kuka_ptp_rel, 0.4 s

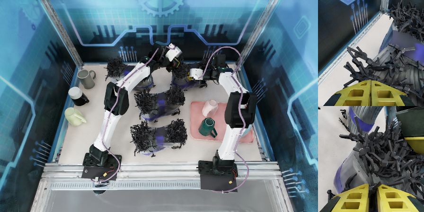R joints 4 114 91 -30 -52 -89, 476 -142 177, 32 81 -49, 80 4 60, 7. L joints -28 136 129 -24 23 13, 544 -67 208, 50 -71 -49, -82 -57 -1, 0. Camera -197 -9 963, 50 3 -86, 7 -100 0

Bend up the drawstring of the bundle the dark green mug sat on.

R: PTP_REL {A1 4.30, A2 0.09, A3 8.44, A4 -11.19, A5 14.71, A6 -6.15}
R: GRIP(2.7)
L: PTP_REL {A1 0.00, A2 0.10, A3 0.17, A4 -0.06, A5 -0.01, A6 -0.01}
